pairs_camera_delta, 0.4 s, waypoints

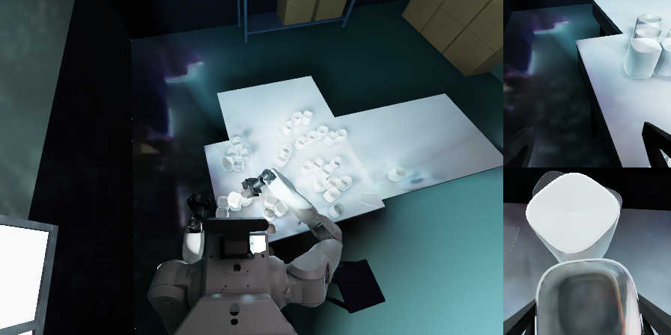R -33 153 1233, -64 53 55, -34 -85 41, 71. L -310 168 1216, -4 -68 73, 100 -1 4, 89. Camera 1348, 1 -43 -90

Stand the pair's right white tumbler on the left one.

R: position x=+1 y=-1 z=+1 rotation rx=-0.1 ry=+0.4 rz=-0.1 grip=-9
